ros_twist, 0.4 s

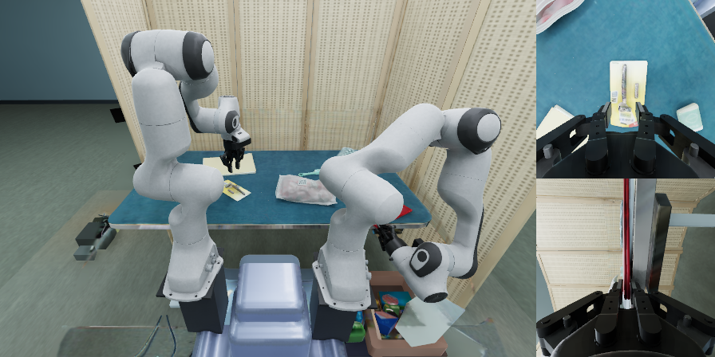R 209 -447 7, 98 20 -4, -4 -2 -100, 12. L 442 183 135, 0 0 -100, -79 62 0, 36. Camera -593 -40 728, 85 5 -53, 6 -100 0

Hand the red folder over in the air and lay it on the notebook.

right_twist: {linear: {x: -0.001, y: 0.000, z: 0.001}, angular: {x: 0.01, y: 0.01, z: 0.00}}
right_gripper: {position: 0.000}
left_twist: {linear: {x: 0.000, y: 0.000, z: 0.000}, angular: {x: 0.00, y: 0.00, z: 0.00}}
left_gripper: {position: 0.036}
